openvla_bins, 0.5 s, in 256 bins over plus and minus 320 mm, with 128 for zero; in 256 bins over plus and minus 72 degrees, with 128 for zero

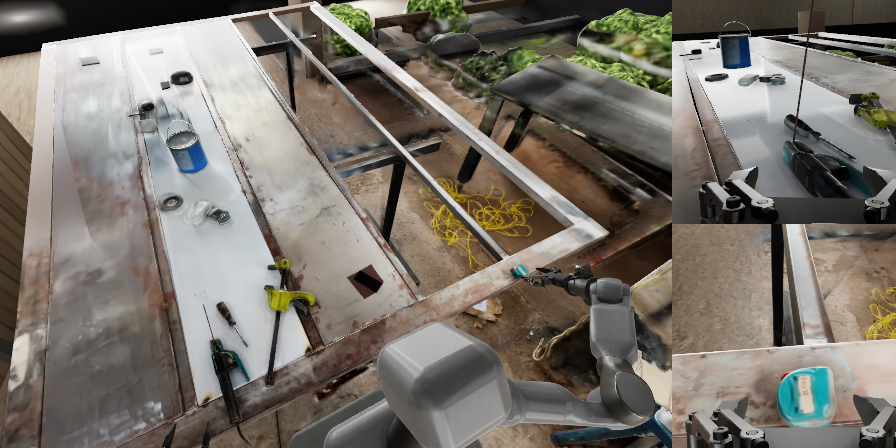R 769 193 1291, -28 -7 96, 93 -29 25, 88. L -396 551 888, -5 -59 81, 100 -3 3, 89. Camera 1178, 0 -64 -77

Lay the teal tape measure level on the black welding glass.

127 129 142 128 126 124 254 128 128 128 128 128 128 255
